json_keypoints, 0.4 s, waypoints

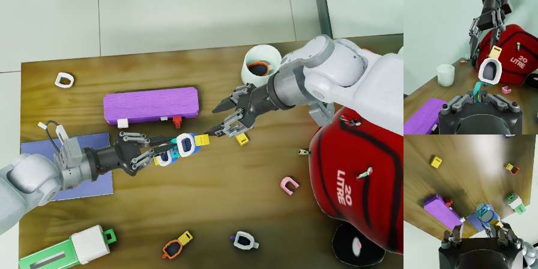R 442 -6 218, -2 67 -74, -87 35 34, 59. L 426 77 151, 25 -92 -30, -95 -29 11, 13. Camera 121 43 1229, 28 -2 -96, -9 -100 0
{"right": {"points": [443.8, -86.8, 307.1, 476.2, -20.0, 204.8, 407.0, 7.6, 231.7]}, "left": {"points": [396.1, 187.1, 186.7, 410.6, 71.8, 152.6, 441.6, 81.4, 148.9]}}

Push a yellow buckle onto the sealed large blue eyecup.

{"right": {"points": [473.3, -98.8, 283.4, 480.0, 4.8, 211.2, 402.9, -12.1, 224.1]}, "left": {"points": [398.3, 187.9, 188.7, 419.6, 74.5, 154.1, 438.5, 80.5, 151.9]}}
